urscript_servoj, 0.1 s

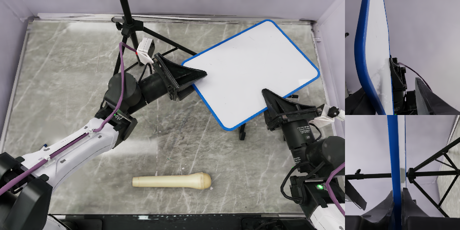R joints 2 59 22 33 -8 92, 349 -234 238, 98 17 -5, -6 2 -100, 4. L joints -33 108 63 49 26 -92, 387 -63 255, 52 -85 6, -3 6 100, 41. Camera 141 8 738, 29 -1 -96, 0 -100 1
servoj([0.0413, 1.0325, 0.3886, 0.5686, -0.1336, 1.6073]) # right
rq_move(243) # right
servoj([-0.5697, 1.8874, 1.0960, 0.8594, 0.4566, -1.6023]) # left
rq_move(133) # left

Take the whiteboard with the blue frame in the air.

servoj([0.0349, 1.0345, 0.3882, 0.5970, -0.1465, 1.5992]) # right
rq_move(255) # right
servoj([-0.5695, 1.8894, 1.0984, 0.8213, 0.4568, -1.5940]) # left
rq_move(64) # left
